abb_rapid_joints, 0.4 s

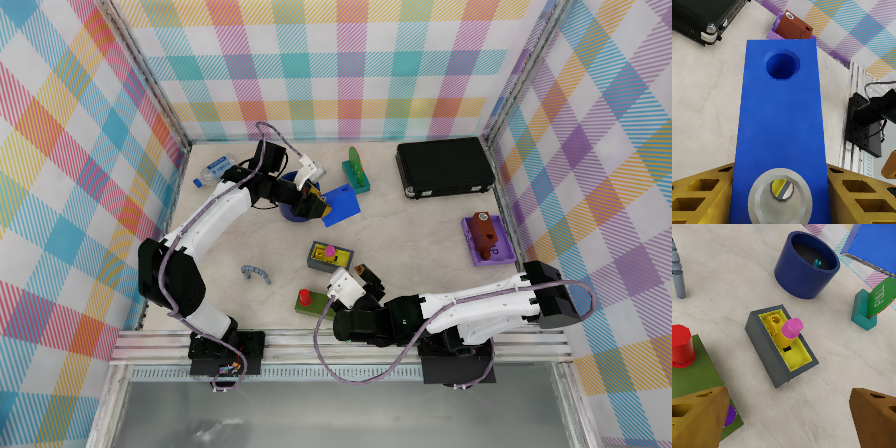R joints 95 71 47 -32 53 24, 114 -17 189, 77 39 -50, 60 -70 39, 69. L joints -24 91 79 -44 50 17, 297 35 251, 2 -85 -53, -85 -30 44, 40. Camera -172 1 967, 50 1 -87, -1 -100 -1
T_ROB_R: MoveAbsJ [94.6,70.7,46.7,-32.0,53.3,23.8], vmax, fine, tool0;
T_ROB_R: g_MoveTo 68.7;
T_ROB_L: MoveAbsJ [-24.2,90.9,79.4,-43.9,49.5,16.9], vmax, fine, tool0;
T_ROB_L: g_MoveTo 40.0;

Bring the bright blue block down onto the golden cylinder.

T_ROB_R: MoveAbsJ [94.8,71.0,46.6,-36.0,54.9,24.7], vmax, fine, tool0;
T_ROB_R: g_MoveTo 69.6;
T_ROB_L: MoveAbsJ [-24.2,94.7,82.6,-57.6,49.1,46.1], vmax, fine, tool0;
T_ROB_L: g_MoveTo 0.0;
